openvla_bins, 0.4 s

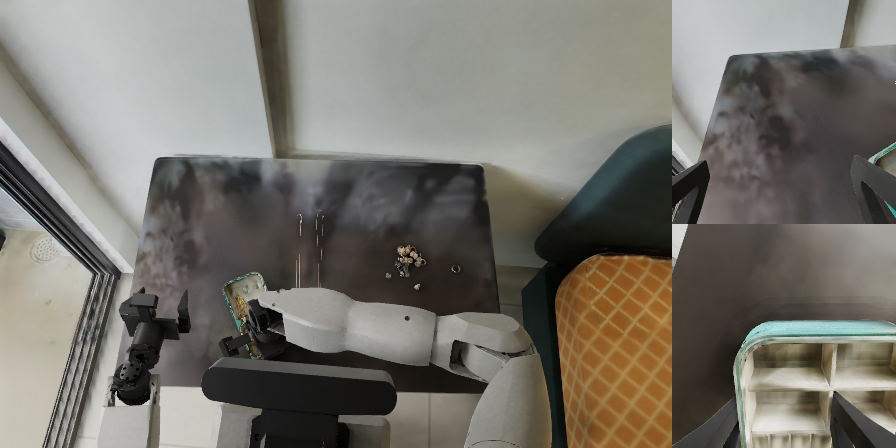R -155 271 1246, -12 49 86, -46 -80 39, 49. L -366 149 1165, 5 -70 72, 100 8 2, 89. Camera 1276, 1 -44 -90

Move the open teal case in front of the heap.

127 124 120 128 128 128 110 128 128 128 128 128 128 252
